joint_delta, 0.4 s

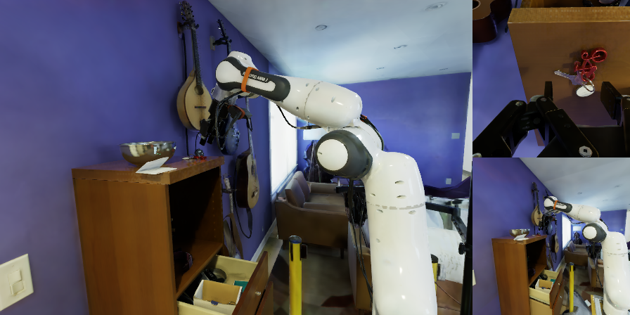R joints -6 6 -16 -64 12 96 -21, 618 -181 668, 48 0 -88, -3 100 -1, 53. Camera 117 612 715, 42 -90 -12, -91 -42 -4

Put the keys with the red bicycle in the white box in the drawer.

R482539496558526471480501
